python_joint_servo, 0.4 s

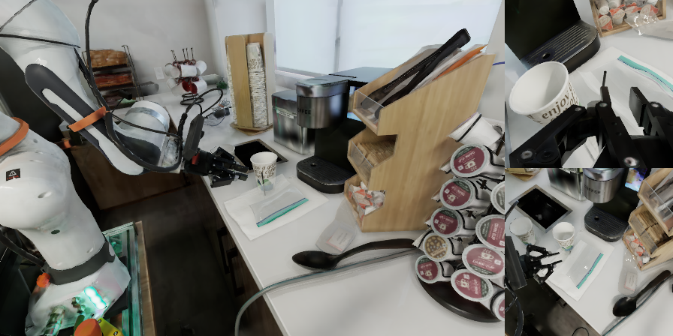R joints 9 -23 5 -171 -132 141 -3, 430 27 123, 86 -27 -43, -44 -83 -34, 26. Camera 225 -552 477, 33 81 -49, 90 -42 -9
arm.servo_j([0.163, -0.408, 0.086, -2.980, -2.299, 2.469, -0.053])
arm.gripper.move(0.026)

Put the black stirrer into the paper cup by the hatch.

arm.servo_j([0.160, -0.357, 0.085, -2.935, -2.309, 2.464, -0.036])
